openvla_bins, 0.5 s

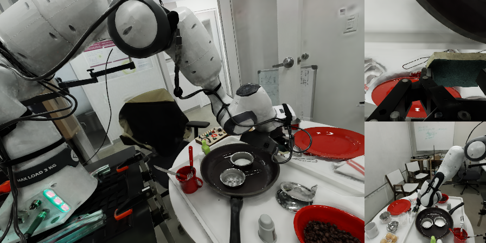R 416 107 623, 63 62 48, -45 -22 87, 58. Camera 506, -26 -90 -35

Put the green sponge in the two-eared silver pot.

56 145 155 123 126 138 54
